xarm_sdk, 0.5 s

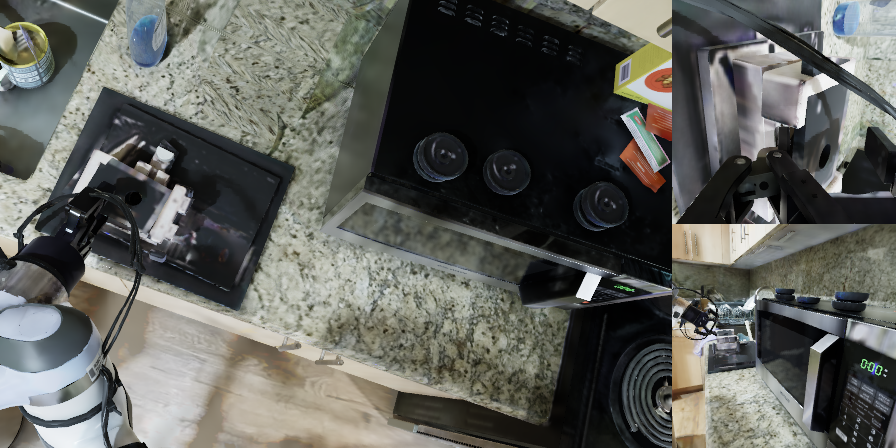R 676 313 114, 74 -37 -56, 50 -24 83, 58. Camera 452 208 1006, 21 -25 -95, -5 -97 24
arm.set_servo_cartesian([676.2, 312.7, 113.5, 123.7, 0.3, 63.5])
arm.set_gripper_position(558)

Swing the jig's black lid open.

arm.set_servo_cartesian([688.6, 304.9, 120.3, 123.9, 0.0, 63.4])
arm.set_gripper_position(553)
